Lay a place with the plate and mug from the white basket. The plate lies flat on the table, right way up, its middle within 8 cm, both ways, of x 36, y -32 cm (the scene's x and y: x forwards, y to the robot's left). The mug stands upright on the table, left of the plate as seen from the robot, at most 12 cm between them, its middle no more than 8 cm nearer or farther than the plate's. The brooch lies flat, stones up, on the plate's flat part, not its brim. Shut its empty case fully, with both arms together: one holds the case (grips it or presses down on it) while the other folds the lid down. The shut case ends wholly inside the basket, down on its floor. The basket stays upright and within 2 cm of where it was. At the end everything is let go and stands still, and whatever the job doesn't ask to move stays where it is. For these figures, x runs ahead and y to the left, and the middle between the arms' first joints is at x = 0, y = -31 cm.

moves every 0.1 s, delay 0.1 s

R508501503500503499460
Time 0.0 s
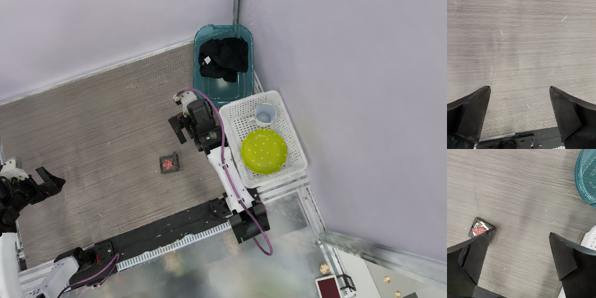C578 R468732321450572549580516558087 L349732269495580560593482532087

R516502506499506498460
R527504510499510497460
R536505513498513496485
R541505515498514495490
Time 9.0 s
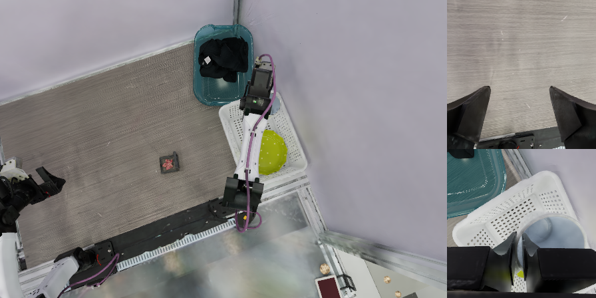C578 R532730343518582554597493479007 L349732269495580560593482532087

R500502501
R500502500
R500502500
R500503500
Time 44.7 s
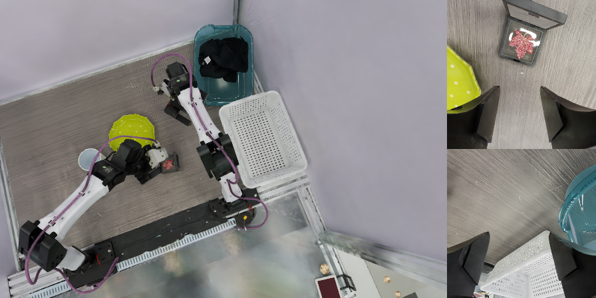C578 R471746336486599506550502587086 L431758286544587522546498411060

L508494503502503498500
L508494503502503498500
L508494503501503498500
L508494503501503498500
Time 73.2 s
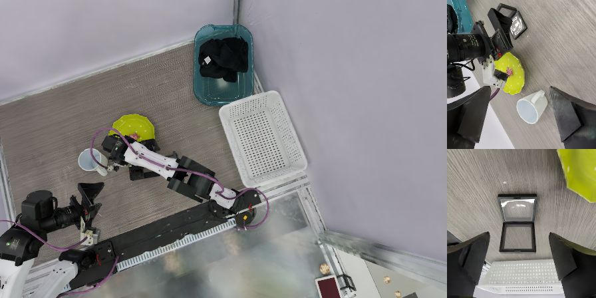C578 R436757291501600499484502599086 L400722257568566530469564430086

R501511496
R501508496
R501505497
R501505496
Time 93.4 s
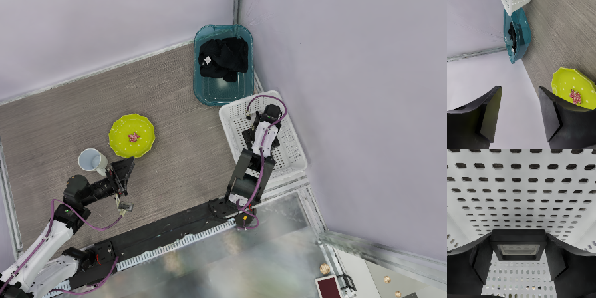C578 R539774304498600498595502532069 L422730286582533546472595483055

hold
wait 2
R499501500
R499502500
R499502500500500500514
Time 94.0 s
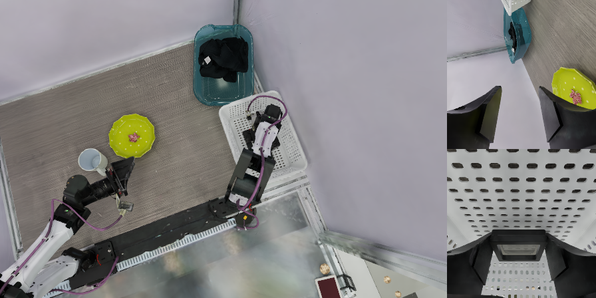C578 R540774304499600498595502532069 L422730286582533546472595483055

R499502500500500500514
R500501500500500500512
R500501501
hold
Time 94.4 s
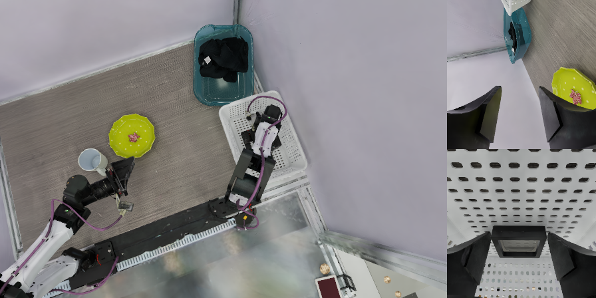C578 R540775304499600498595502532082 L422730286582533546472595483055

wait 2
R500491500
R500481500
R500472500
R500462503
R501456504
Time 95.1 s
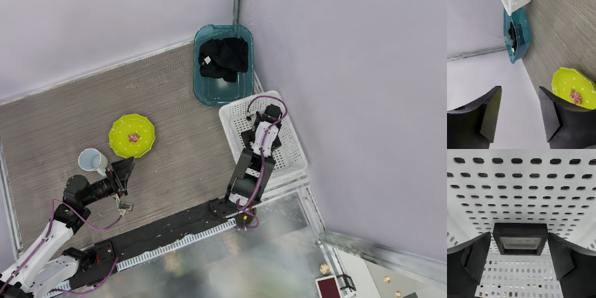C578 R539773303498600497595503532082 L422730286582533546472595483055

R499454502
R497451499
R495447496
R494444496
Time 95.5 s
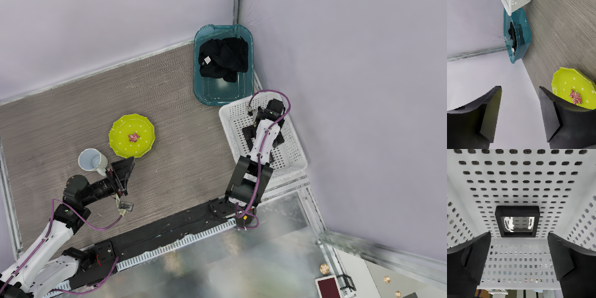C578 R540762305499600499595501532082 L422730286582533546472595483055

R492442494
R491445493
R489449491
R490463491
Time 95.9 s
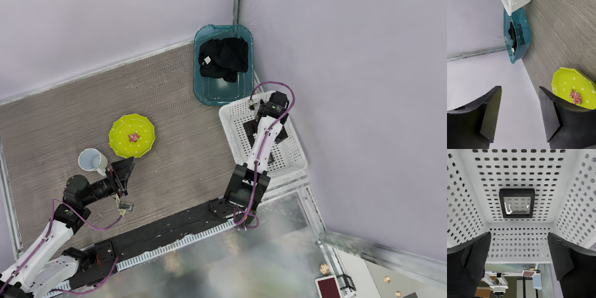C578 R540748306500600500595500532082 L422730286582533546472595483055

R491475491
R492484493
R494487496
R495487499
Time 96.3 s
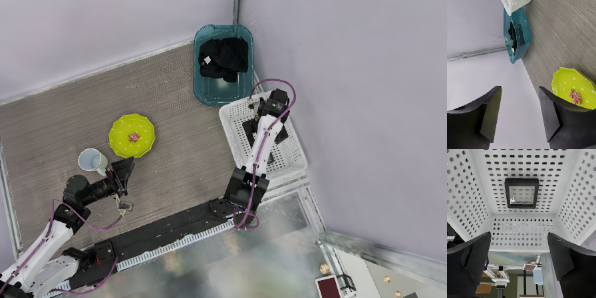C578 R539743304499600497595502532082 L422730286582533546472595483055

R497488500
R498492501
R499497500
hold
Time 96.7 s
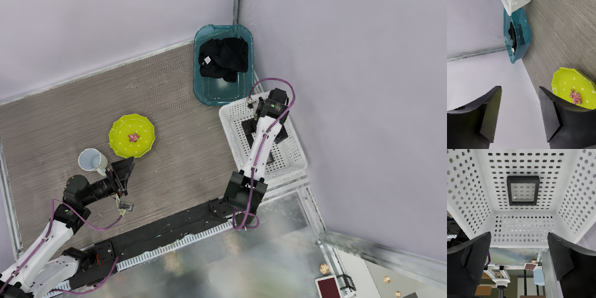C578 R538740304499600499595501532082 L422730286582533546472595483055

hold
hold
hold
hold
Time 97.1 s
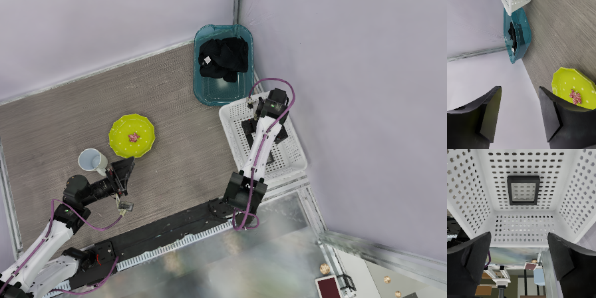C578 R538740304499600499595501531082 L422730286582533546472595483055

hold
hold
hold
hold
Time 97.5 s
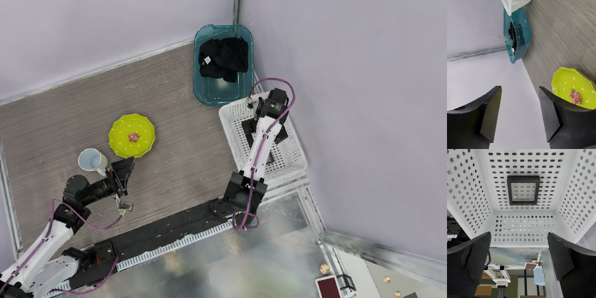C578 R538740304499600499595501531082 L422730286582533546472595483055

hold
hold
hold
hold
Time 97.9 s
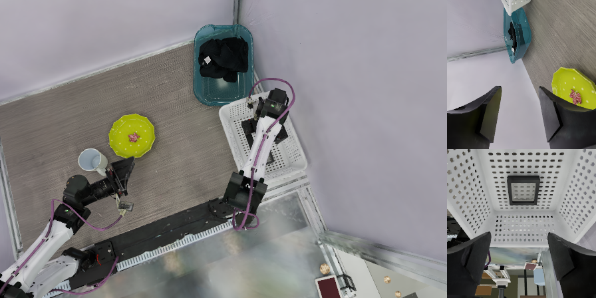C578 R538740304499600499595501531082 L422730286582533546472595483055

done
